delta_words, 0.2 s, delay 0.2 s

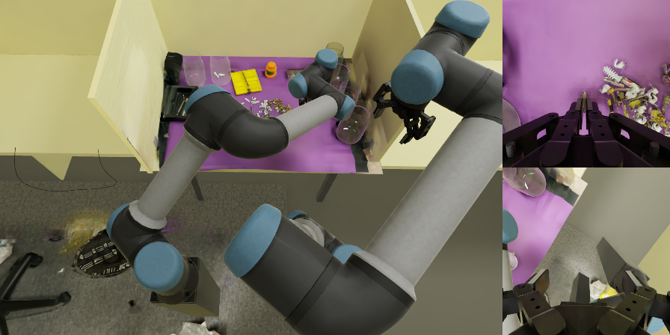R 350 592 448, -1 100 -3, 51 -2 -86, 85. L 258 977 812, -1 100 -1, -100 -1 1, 4. Camera 1017, 1 87 49, 100 -1 0

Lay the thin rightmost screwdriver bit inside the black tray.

R right 0 L right 1 up 6 away 1 tipaway 0 close 4
